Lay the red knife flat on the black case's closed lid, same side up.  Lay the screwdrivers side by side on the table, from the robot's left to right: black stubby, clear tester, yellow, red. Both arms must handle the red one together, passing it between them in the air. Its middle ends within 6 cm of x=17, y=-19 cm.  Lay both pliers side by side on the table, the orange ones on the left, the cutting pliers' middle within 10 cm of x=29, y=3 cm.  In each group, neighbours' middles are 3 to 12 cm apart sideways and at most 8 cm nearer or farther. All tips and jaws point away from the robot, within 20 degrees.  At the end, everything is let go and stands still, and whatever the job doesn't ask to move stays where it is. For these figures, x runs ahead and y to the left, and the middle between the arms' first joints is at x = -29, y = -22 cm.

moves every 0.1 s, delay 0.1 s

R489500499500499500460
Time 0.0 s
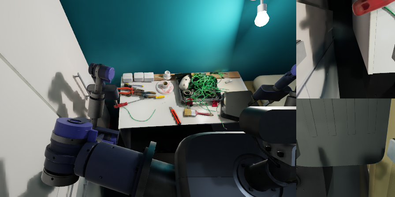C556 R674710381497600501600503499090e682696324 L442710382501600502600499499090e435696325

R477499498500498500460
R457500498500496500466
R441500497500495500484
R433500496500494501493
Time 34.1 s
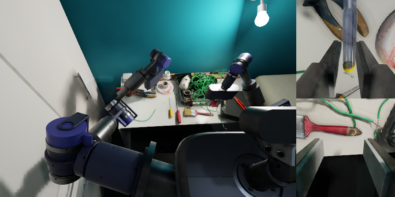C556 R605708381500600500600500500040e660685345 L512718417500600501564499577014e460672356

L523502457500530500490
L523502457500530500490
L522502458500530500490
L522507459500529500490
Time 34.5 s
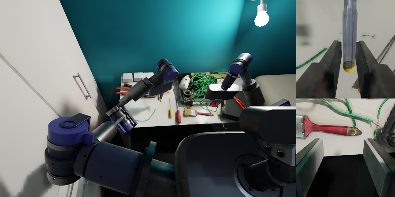C556 R605708381500600500600500500040e660685345 L523718397500600502594499535014e461678350

L522511461500528500490
L514517473499519500490
L506521487499508500490
L502513495
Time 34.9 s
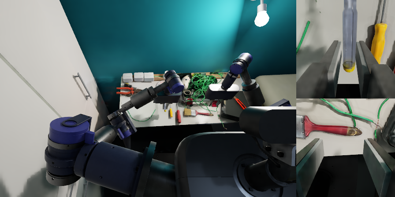C556 R605708381500600500600500500040e660685345 L531723383500600501600500503014e462681346

L500504499
hold
hold
L500511500
L500522500
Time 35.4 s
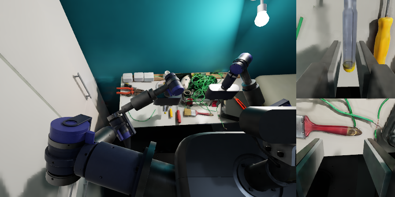C556 R605708381500600500600500500040e660685345 L531727382500600500600500501014e461683344

L500520500
L499515500
L500508500500500501514
L500503500500500501513
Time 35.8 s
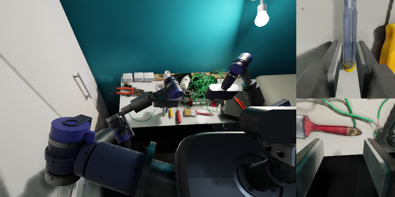C556 R605708381500600500600500500040e660685345 L531734382500600500600500501017e460684342

L500500500501500500506
hold
hold
hold
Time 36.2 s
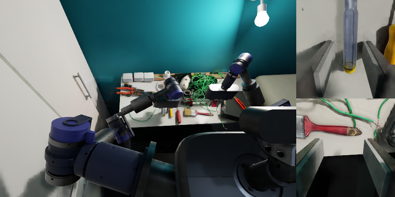C556 R605708381500600500600500500040e660685345 L531734382500600501600500501028e460684342

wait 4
L499486500
L499472500
L491470512500486500538
L483475523500473500538
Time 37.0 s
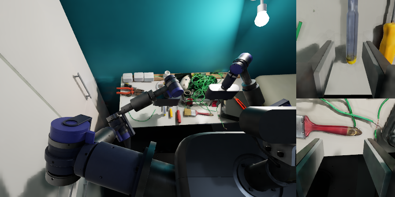C556 R605708381500600500600500500040e660685345 L530728383500600501600500505036e460683344

L479482527500469500521
L478489527500469500500
L478491528500468500500
L478491528500468500500
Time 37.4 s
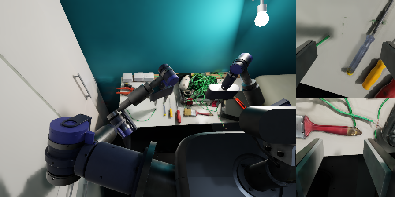C556 R605708381500600500600500500040e660685345 L522721394500600500587500549066e461681346

L478491528500469499500
L477491528500468500500
L477491528500468500500
L478491527500468500500
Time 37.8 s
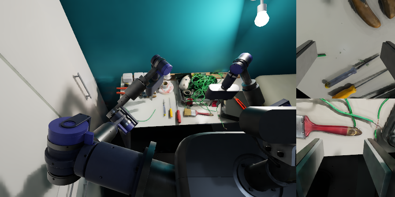C556 R605708381500600500600500500040e660685345 L512717406500600500553500585066e461679349

L479494526500469500500e505494505
L479496527500470500500e505494505
L485504519500479500500
L491511512501487500500
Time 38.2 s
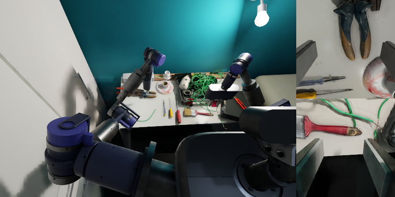C556 R605708381500600500600500500040e660685345 L503715417500600500511500599066e462676352

L495508505500493500500
L498503501
hold
hold
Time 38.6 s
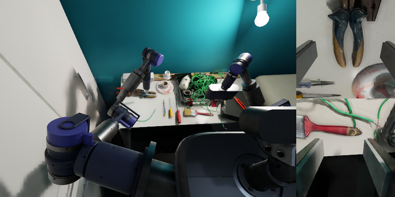C556 R605708381500600500600500500040e660685345 L501718419500600500502500600066e462676352

hold
L499510500
L499521499
L499527498
L499530499
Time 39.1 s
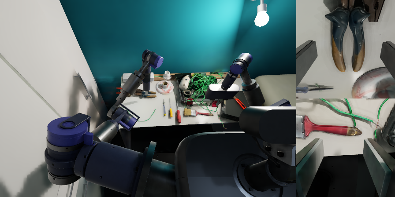C556 R605708381500600500600500500040e660685345 L501723419500600500502500600066e461678350

L499523499
L499516499
L500512500
L500511500
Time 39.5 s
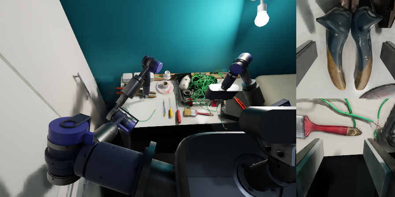C556 R605708381500600500600500500040e660685345 L501732419500600500502500600066e460681347

L500506500500500500460
L500501500500500500460
L500500500500500500460
L500500500500500500460
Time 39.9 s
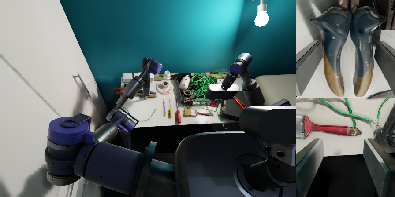C556 R605708381500600500600500500040e660685345 L501734419500600500502500600054e460681347

L500500500500500500460
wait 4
L500494496
L499488491
L500471493500503500490
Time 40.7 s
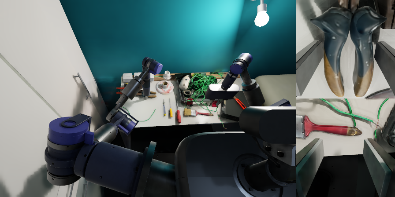C556 R605708381500600500600500500040e660685345 L501732418500600500502500600054e460681347

L500457497500506500490
L502465497501518500490
L502483493500528500490
L501492491500530500490
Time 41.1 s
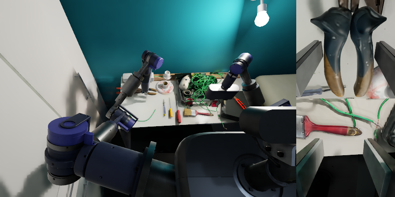C556 R605708381500600500600500500040e660685345 L501719416500600501522499598054e459679350

L501496491500531500490
L501499491500530500490
L500500491500530500490
L500502491500530500490
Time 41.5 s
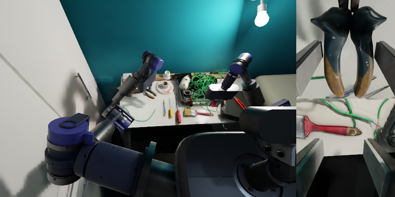C556 R605708381500600500600500500040e660685345 L502717412500600501559499581054e455678351

L501502492500530500490
L501504491500531500490e493502498
L501505491500531500490e493503497
L501508491500529500490
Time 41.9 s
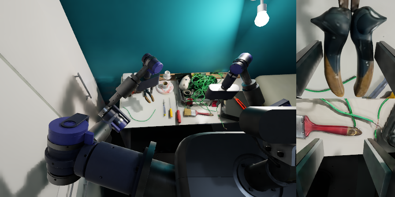C556 R605708381500600500600500500040e660685345 L501719407500600500592500539054e449678350

L501510491500529500490
L500515494500520500490
L500519496500512500490
L500511498500506500490
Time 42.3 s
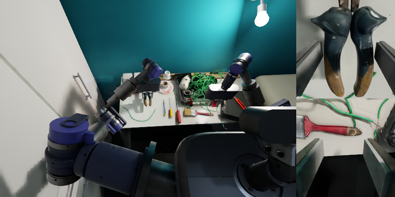C556 R605708381500600500600500500040e660685345 L502724405500600501600500504054e445679349

L499503499
hold
hold
hold
